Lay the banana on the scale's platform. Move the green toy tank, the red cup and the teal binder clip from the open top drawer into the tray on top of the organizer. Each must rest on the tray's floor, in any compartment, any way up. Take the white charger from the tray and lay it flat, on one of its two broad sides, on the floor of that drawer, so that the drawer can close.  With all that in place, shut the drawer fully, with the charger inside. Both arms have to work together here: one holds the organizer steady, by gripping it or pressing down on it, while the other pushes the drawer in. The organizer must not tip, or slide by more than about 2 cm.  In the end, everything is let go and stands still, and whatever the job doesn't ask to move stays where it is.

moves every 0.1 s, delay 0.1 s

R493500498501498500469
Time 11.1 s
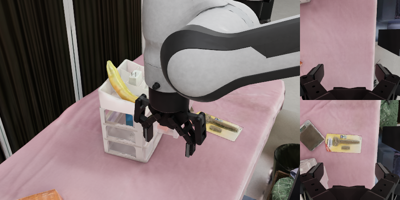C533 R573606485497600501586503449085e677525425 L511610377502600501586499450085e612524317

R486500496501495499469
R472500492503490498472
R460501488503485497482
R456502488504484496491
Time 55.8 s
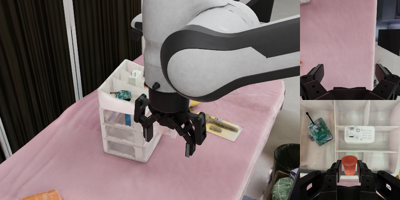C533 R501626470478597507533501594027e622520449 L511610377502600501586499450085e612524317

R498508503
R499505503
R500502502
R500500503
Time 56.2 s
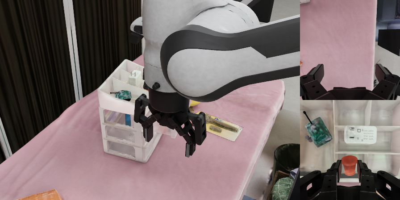C533 R500628471478597507533501594027e621520450 L511610377502600501586499450085e612524317

R500499503
R500499503
R501499502
R501500502
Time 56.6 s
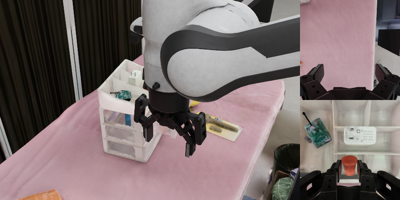C533 R500628471478597508534500594027e621520450 L511610377502600501586499450085e612524317

R502500501
R502500501
R502500501
hold
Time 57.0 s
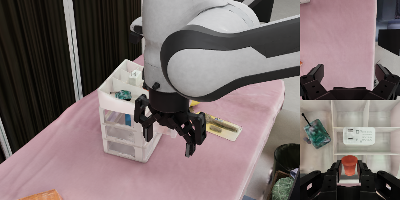C533 R500628471478597508535500594027e621520450 L511610377502600501586499450085e612524317

hold
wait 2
R501499500500500500514
R501499500500500500507
R501499500500500500507
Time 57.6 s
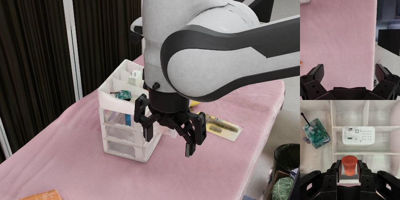C533 R500628471478597508535500594030e621520450 L511610377502600501586499450085e612524317

hold
hold
hold
hold
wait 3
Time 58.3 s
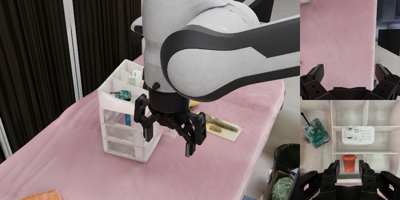C533 R500628471478597509535500594033e621520450 L511610377502600501586499450085e612524317

R500495500
R500490500
R504485494499499498500
R508482487497499497500
R515489475495499494467
R521497464493498492467
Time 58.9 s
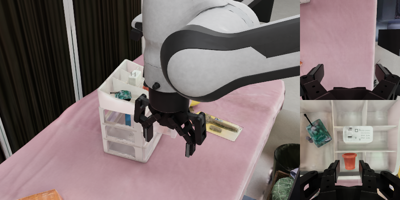C533 R501625470478597508536500593032e623520448 L511610377502600501586499450085e612524317

R520503465493497492470
R523510463493496492479
R524514463493497492489
R525516463492497491500
